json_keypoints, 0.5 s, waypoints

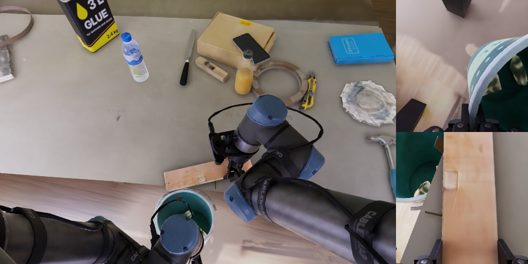R 370 -8 20, -8 29 -95, 95 31 1, 60. L 141 72 -70, 0 0 -100, 91 42 0, 9. Camera 86 7 759, 48 10 -87, 10 -99 -5
{"right": {"points": [379.9, -42.6, 134.9, 332.2, -20.6, 19.8, 408.2, 4.2, 20.9]}, "left": {"points": [141.1, 72.1, 50.3, 154.4, 78.3, -69.7, 127.9, 66.1, -69.7]}}

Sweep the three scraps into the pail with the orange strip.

{"right": {"points": [367.3, -45.8, 135.9, 338.5, -18.4, 20.9, 376.4, -6.0, 21.3]}, "left": {"points": [141.1, 71.9, 50.3, 150.2, 76.3, -69.7, 132.0, 67.9, -69.7]}}
